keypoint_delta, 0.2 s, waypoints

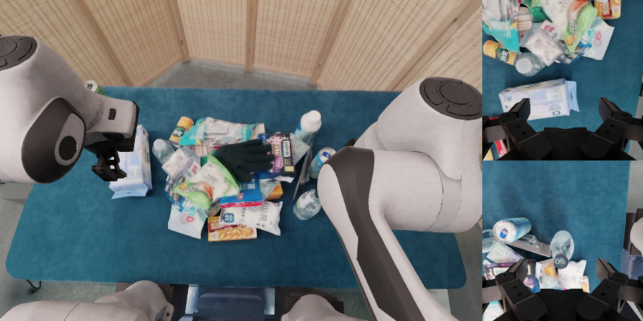R 238 566 163, 1 100 -2, -5 -2 -100, 85. L -269 562 229, 1 100 1, 2 1 -100, 85. Camera 862, 0 93 36, 100 0 0

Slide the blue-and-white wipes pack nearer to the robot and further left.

L475537579532488481487508474
